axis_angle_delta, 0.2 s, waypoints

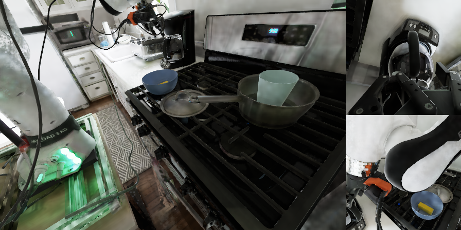R 590 362 223, 45 21 -87, -43 90 0, 54. Camera 157 -472 356, 36 70 -62, 83 -55 -13

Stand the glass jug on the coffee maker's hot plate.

done
